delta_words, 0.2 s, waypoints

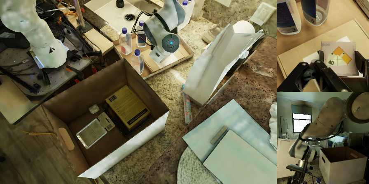R 132 789 693, 3 78 63, 100 -5 1, 56. Camera 883, 0 89 46, 100 1 0

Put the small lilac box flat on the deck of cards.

R right 4 down 4 near 1 tipaway 0 close 1
